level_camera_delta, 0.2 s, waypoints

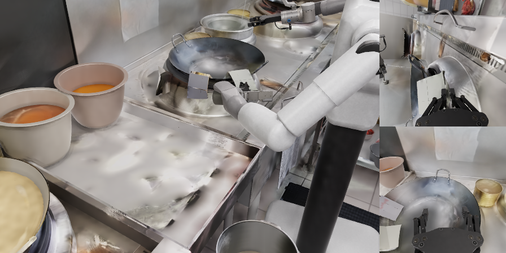R 288 529 1641, -94 24 24, 25 2 97, 70. L 241 701 1275, 47 37 80, 1 90 -43, 8. Camera 875, 0 56 83, 100 0 0

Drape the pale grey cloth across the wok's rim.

R500500500500500500501 L497525516506498504492
